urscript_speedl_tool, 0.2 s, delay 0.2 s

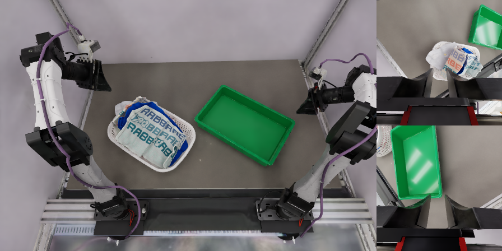R 429 718 476, -67 66 35, 65 29 70, 40. L -331 592 504, 47 74 48, 86 -27 -43, 37. Camera 860, -3 87 49, 100 4 0

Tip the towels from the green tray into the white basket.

speedl(in_tool([0.000, 0.000, 0.000, 0.00, 0.00, 0.00]), a=5) # right
rq_move(137) # right
speedl(in_tool([-0.002, -0.004, -0.001, 0.03, 0.00, 0.02]), a=5) # left
rq_move(147) # left
